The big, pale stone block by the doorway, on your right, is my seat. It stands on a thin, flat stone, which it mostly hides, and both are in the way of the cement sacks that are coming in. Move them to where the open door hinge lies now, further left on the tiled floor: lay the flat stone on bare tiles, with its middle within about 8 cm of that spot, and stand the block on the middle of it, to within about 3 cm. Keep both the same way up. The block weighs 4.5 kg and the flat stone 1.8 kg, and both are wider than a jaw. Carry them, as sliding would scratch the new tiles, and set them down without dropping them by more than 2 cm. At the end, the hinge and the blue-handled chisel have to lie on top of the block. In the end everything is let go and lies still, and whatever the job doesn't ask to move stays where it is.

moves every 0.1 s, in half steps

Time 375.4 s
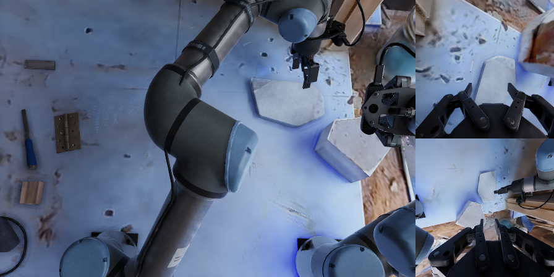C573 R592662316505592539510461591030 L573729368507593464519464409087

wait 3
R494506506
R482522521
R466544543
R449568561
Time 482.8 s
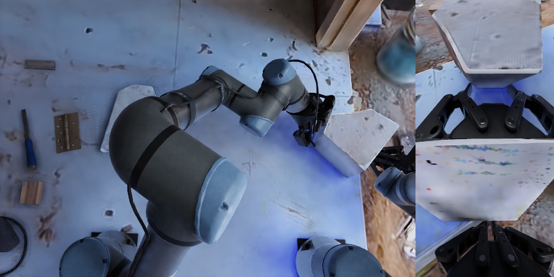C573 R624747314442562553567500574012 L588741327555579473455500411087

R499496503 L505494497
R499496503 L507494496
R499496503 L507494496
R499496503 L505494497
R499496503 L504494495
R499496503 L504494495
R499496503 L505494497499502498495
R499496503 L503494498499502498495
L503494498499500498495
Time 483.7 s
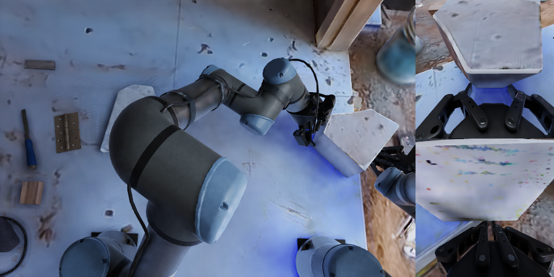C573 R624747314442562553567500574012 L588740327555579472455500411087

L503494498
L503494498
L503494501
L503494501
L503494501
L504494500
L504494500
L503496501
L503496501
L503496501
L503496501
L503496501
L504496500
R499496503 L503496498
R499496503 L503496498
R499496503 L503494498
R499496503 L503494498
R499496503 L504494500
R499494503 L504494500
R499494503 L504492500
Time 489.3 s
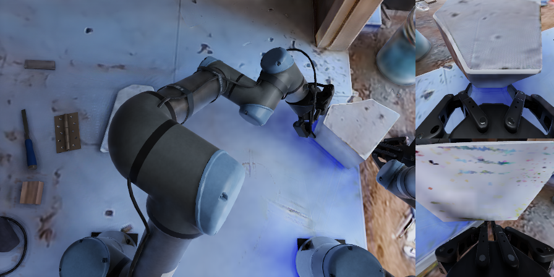C573 R625743320442562553568500574011 L588738333557577471455500411086

R499492520 L505490516
R499494520 L505492516
R499496517 L507492515
R497496518 L507492515
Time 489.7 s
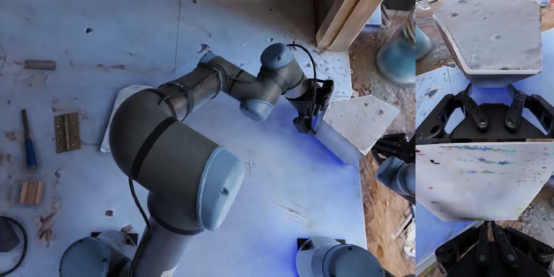C573 R625742322442562553568500574011 L588738336557577471455499411086

R499496517 L506492513
R498496516 L505492511
R499496513 L505492508
R499494513 L505492508
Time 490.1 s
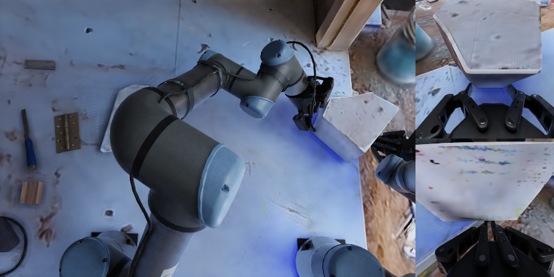C573 R625742324442562553568500574011 L588737338557577471455499411086

R499494513 L507492510
R498494511 L506492506
R498496511 L506494506
R498496511 L506492506
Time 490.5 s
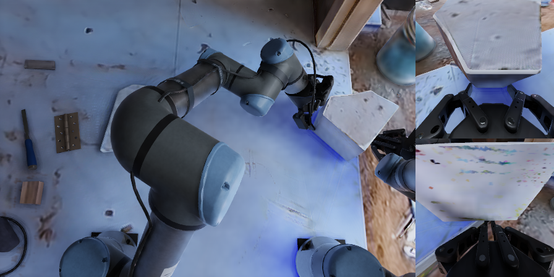C573 R625742326442562553568500574011 L588737339557577471455499410086

R498496511 L506492506
R498494511 L506492506
R498494508 L505494504
R499494510 L506492506
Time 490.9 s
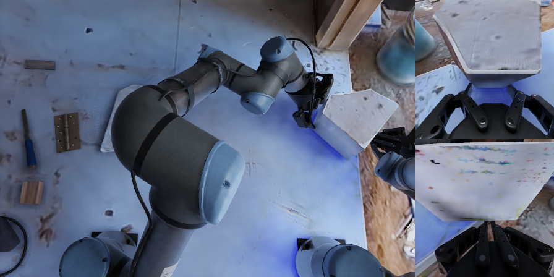C573 R625742327442562553568500574011 L588737340557577471455499410086

R498496508 L505492504
R498496511 L506492506
R499496510 L505494504
R499494510 L506492506
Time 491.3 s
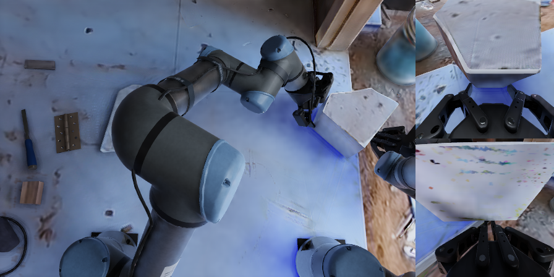C573 R625742328442562553568500574012 L589737341557577471455499410086

R498494508 L507494503
R498494508 L505494504
R498494511 L506494506
R498494511 L506492506
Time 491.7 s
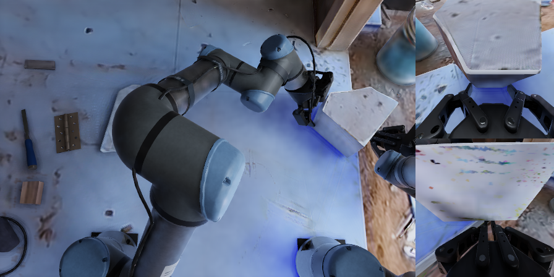C573 R625742329442562553568500574011 L589738342557577471455499410086

R498496511 L506492506
R497496507 L506492501
R499496506 L506492501
R498494504 L506492498
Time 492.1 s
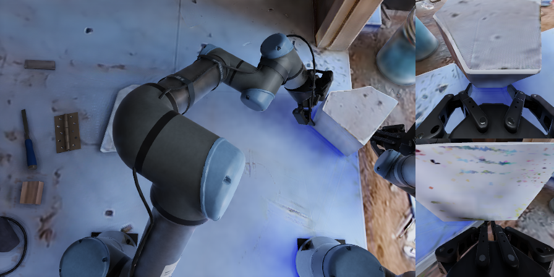C573 R625742329442562553568500574011 L589737343557577471455499410086

R498494504 L506492498
R498494504 L506492498
R498494504 L506492498
R498494504 L506492498
R498494504 L506492498
R498494504 L506492498
R498494504 L506492498
R498492504 L506492498500502496490
R498492504 L504492500
R498490504 L504492500498502494490
R499490503 L504492500
R499488503 L504494500497500495490
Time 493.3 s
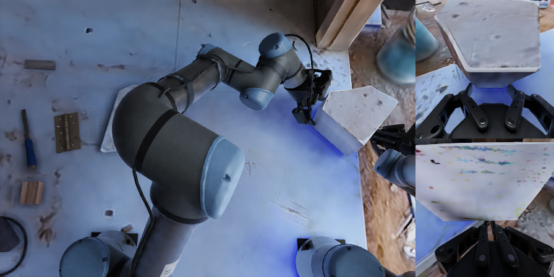C573 R625742329442562553567500574012 L589737343558576470455499411086

R499488503 L504494500
R498486504 L504494500497500495490
R498488504 L504492500
R498488504 L506492498498500494490
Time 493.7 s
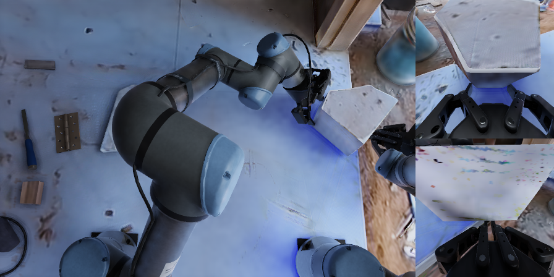C573 R625741329442562553568500574012 L589737343559574469455498411086

R498488504 L506492498498500494490
R498486504 L506492498497500492490
R498486504 L506492498497502495490
R498488504 L506492498497502495490
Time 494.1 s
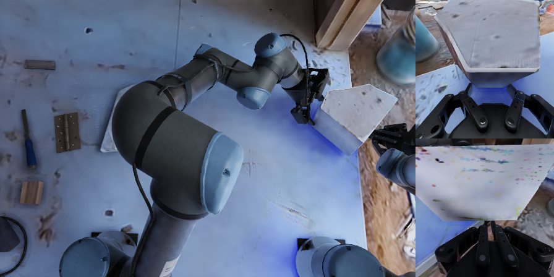C573 R625740329442562553568500574011 L589737343561572467455497411086

R498488504 L506492498
R498488504 L505492497498500494490
R498488504 L505492497
R498490504 L505492497498500494490
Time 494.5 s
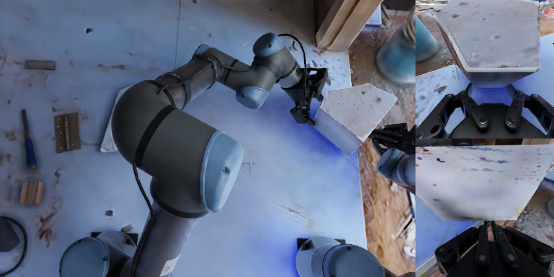C573 R625739329442562553568500574012 L589737343562571466455497411086

R498490504 L506492498
R498490504 L506492498
R498492504 L506494498
R498492504 L506494498
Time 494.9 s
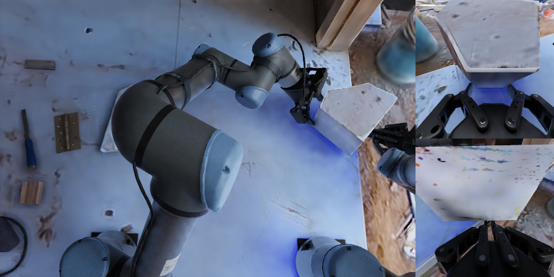C573 R625739329442562553568500574012 L588737343563570466455497411086

R498494504 L506492498
R498494504 L506492498
R498494504 L506492498
R498494504 L506492498
R498494504 L506492498
R498494504 L504492500
R496492505 L503492501
R494492506 L500492500
R493492504 L498492501
R492492505 L496490500
R492492505 L496488500
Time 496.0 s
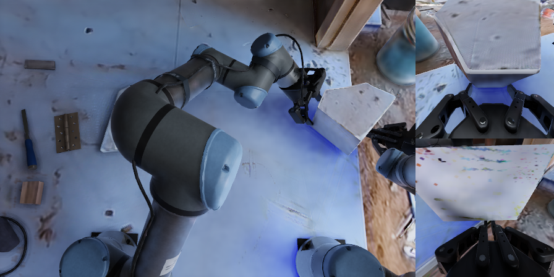C573 R624739329442562553568501574012 L588738343563570466455497411085

R490492507 L494488502
R489492505 L496488500
R487492506 L494488502
R487492506 L494488502501498497490
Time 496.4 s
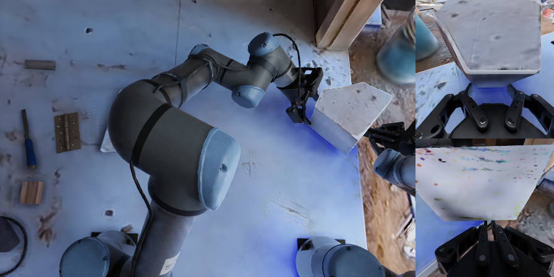C573 R622738330442562553568501574012 L585738343563570466455496411085

R487492506 L494488502
R487494506 L494488502
R487494506503498501500 L494486502
R487494506 L494486502
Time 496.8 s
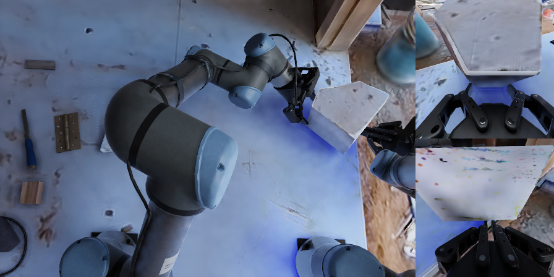C573 R621738330442562553567500574011 L584738343563570466456496410085

R487496506 L494486502
R487496506 L494486502
R486496504 L494488502
R486496504 L494488502
